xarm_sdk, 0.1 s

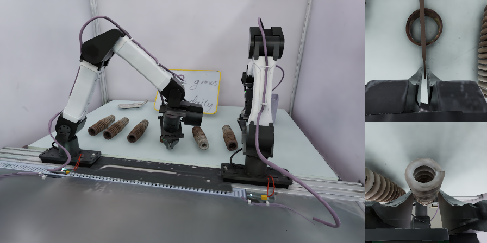R 240 -319 29, -28 -1 -96, 4 -100 0, 48. L 142 -12 19, 61 23 -76, 32 -95 -2, 4. Camera -598 -197 403, 92 17 -36, 18 -98 0
right.set_servo_cartesian([240.4, -318.8, 28.9, -180.0, 16.2, 2.4])
right.set_gripper_position(475)
left.set_servo_cartesian([141.6, -12.1, 18.7, -178.2, -40.7, 17.5])
left.set_gripper_position(44)

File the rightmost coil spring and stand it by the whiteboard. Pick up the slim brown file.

right.set_servo_cartesian([239.6, -308.3, 104.9, -177.0, 12.6, 6.2])
right.set_gripper_position(34)
left.set_servo_cartesian([142.5, -15.9, 75.8, -184.2, -41.3, 21.4])
left.set_gripper_position(0)
